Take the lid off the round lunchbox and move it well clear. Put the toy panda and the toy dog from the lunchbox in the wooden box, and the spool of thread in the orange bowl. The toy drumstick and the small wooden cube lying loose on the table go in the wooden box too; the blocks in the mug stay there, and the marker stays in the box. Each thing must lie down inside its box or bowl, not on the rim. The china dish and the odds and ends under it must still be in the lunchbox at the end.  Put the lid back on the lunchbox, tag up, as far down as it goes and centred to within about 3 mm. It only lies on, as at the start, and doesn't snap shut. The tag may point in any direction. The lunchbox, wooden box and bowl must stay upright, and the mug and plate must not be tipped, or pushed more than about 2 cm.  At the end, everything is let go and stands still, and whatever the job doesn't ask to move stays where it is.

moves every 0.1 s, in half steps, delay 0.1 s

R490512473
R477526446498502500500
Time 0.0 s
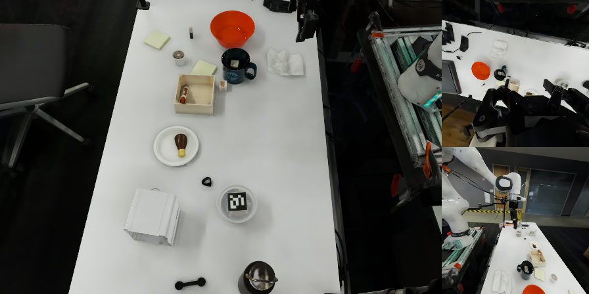C563 R545653413500599514515514402089e656545410

R459544403496506500500
R444558372494510501500
R433566351492512501500
R424570344492512499500
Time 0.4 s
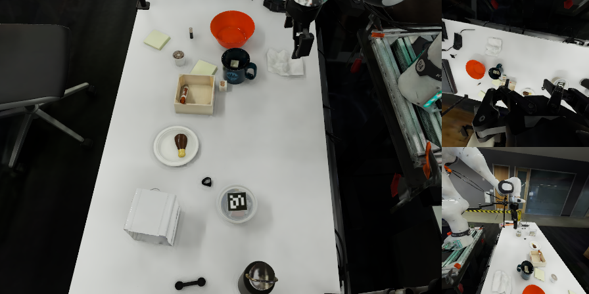C563 R541658401499599513513513402089e650545408

R420572343492512499500
R418574341492512499500
R418574341490514499500
R418574341490514499500
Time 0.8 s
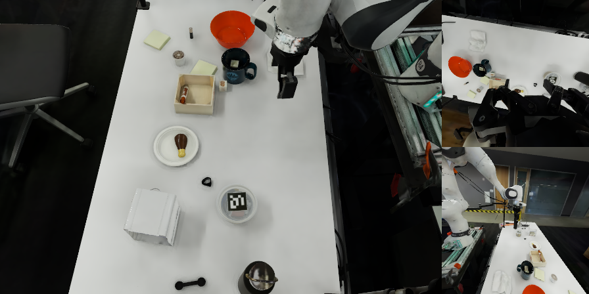C563 R533669378499599510510511401089e634548404

R416574341492514499500
R416574343492512499500
R414574343494512499500
R412574343494512501500
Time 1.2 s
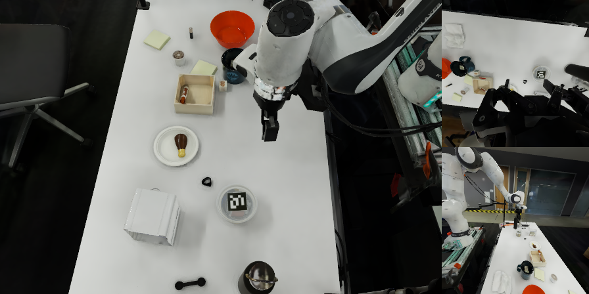C563 R524679355500600506505506400089e617555398

R410574343496512500500
R410576343496512500500
R412576347496512500500
R414576351496512500500
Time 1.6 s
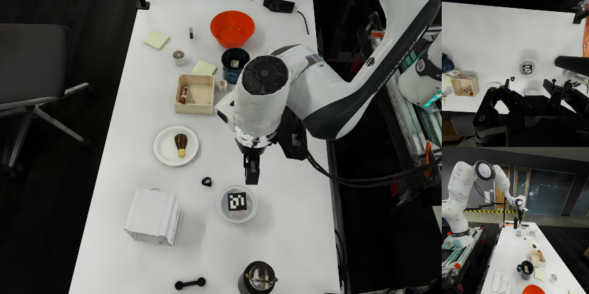C563 R513691330500600501500501400089e601569388

R427578378498510498500
R437582403500508498500
R450584440504506500500
R461584467504506500500
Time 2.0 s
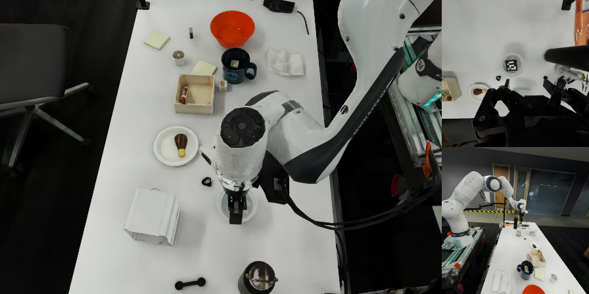C563 R506703313501600498497498400089e592583380

R471556487506504501500
R476530496504504502500
R478506498504504504500
R482494498504504504500
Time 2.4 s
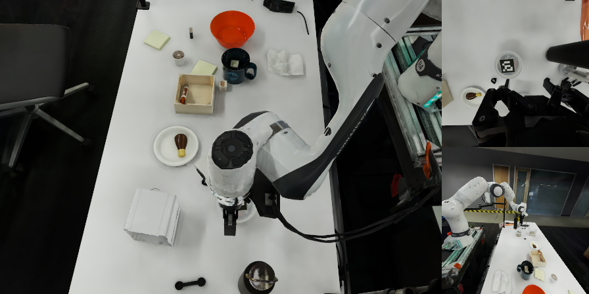C563 R505711311502600498496498400089e588590377

R484490499504502504500
R488494501
R492498503
R496500502
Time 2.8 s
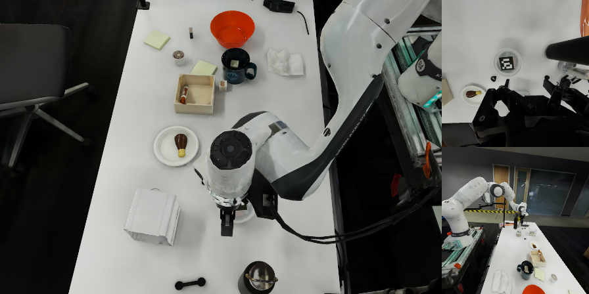C563 R503710311500600499495499400089e588591376

hold
hold
hold
hold
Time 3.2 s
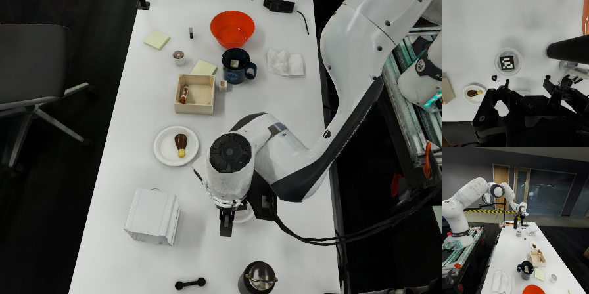C563 R503710311500600500495500400089e588591376

hold
hold
hold
R510518499500500500485
R516538499500500500485
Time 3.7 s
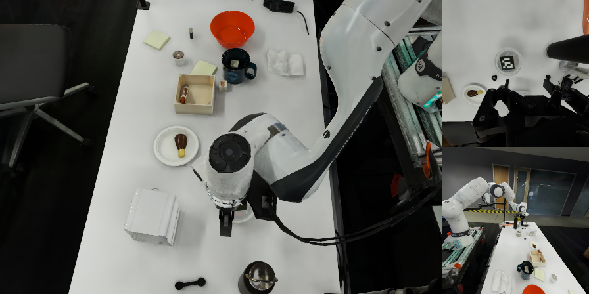C563 R503710311500600500495500400088e588592376

R524556498500500500472
R526568498498500500483
R526572498498500502469
R524570498496500504477
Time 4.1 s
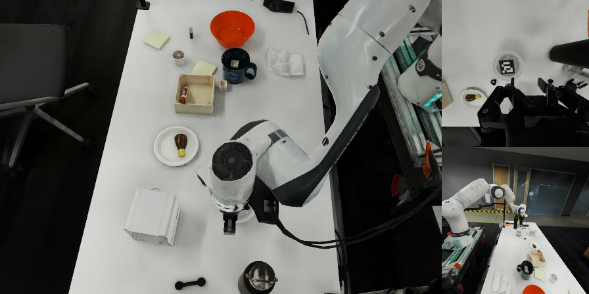C563 R506717311502600501495501400060e588594375

R522564498496500504476
R520554498496500504486
R514536499498502504489
R508528499
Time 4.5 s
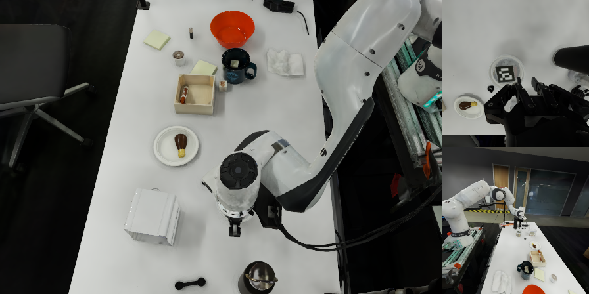C563 R509727311502600501495501400033e587598373

R504522500
R502516500
R500518500
R500518498
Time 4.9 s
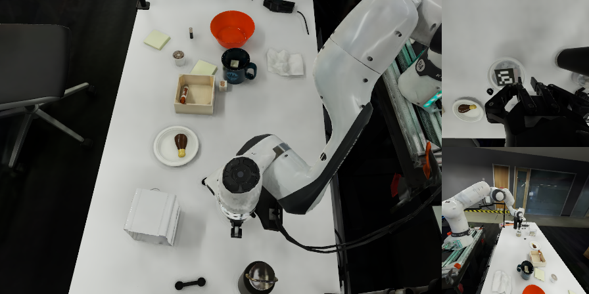C563 R510730311502600502495502400031e586600372

R498520498
R498520496
R498522496
R495522494
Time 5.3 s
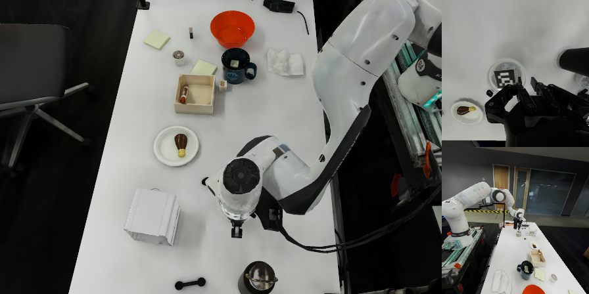C563 R510733312502600502495502400031e586601372

R495516494
R493510493
R493506493
R493504495
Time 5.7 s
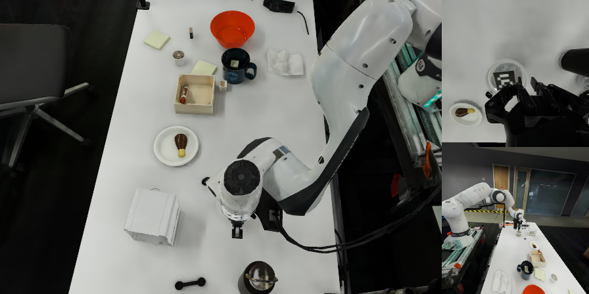C563 R510735312502600502495502400031e586602372

R493504495
R493504495
R496504496
R498504498
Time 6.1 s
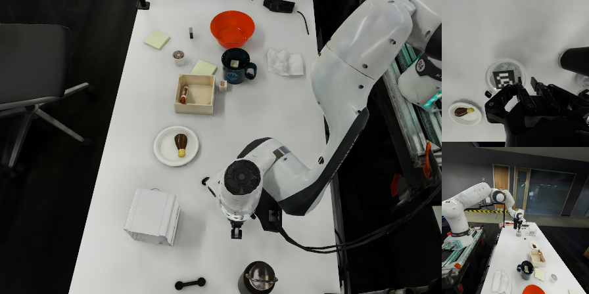C563 R510735311501600501495501400031e586602372

hold
R502504502
R504502502
R504502502
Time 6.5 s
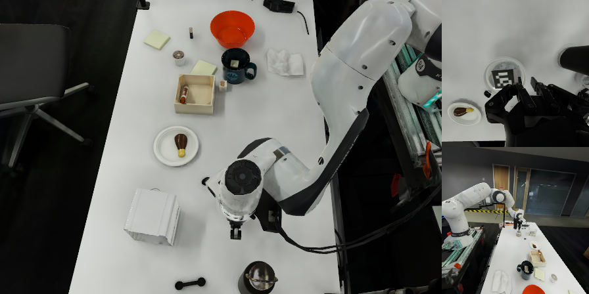C563 R509735311500600500494500400031e586602372

R504502502
R504502502
R504502502
R504500502
R504500502
R504500502
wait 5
R504500502500500498469
R504500502500500498469
R504500502500500498473
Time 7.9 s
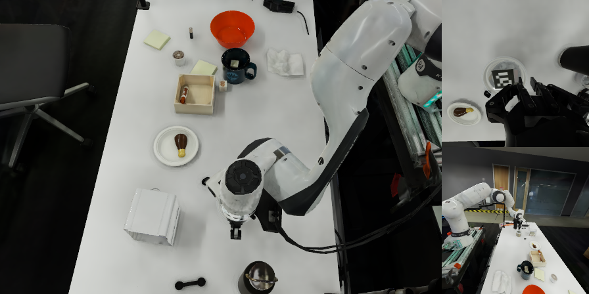C563 R509735311500600500494500400023e586602372

R504502502500500498483
R502500502500500498489
R502500502500500498490
R502500502500500498490
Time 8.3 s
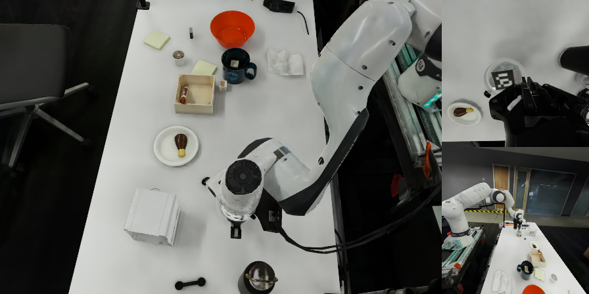C563 R509735311500600500494500400011e586602372

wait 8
R504484502
R506466503
R508450503
R508434503
R508412503
R509398505
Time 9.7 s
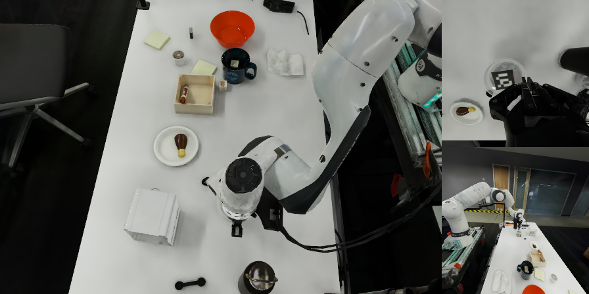C563 R510733312501600501494501400011e586600373

R532412543
R557434581
R583458617
R594470636
